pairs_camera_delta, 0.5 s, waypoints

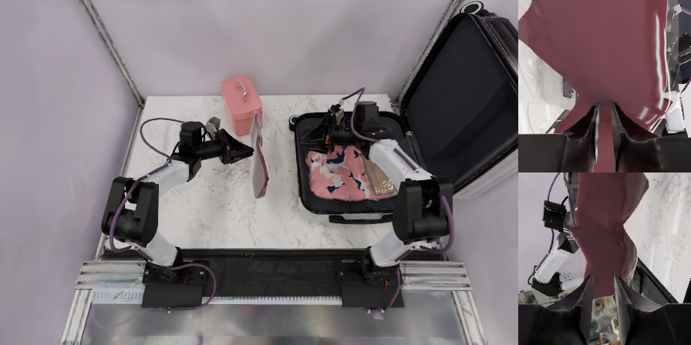R 137 -95 877, -92 -9 39, 28 53 80, 23. L -34 -70 919, 89 -22 39, 19 -59 -78, 13. Camera 960, -2 -50 -87

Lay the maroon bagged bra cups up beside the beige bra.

R: position x=-47 y=-10 z=-21 rotation rx=+2.8 ry=-13.9 rz=+6.5 grip=-1 | L: position x=+27 y=-28 z=-57 rotation rx=+6.6 ry=+9.4 rz=-8.0 grip=-13
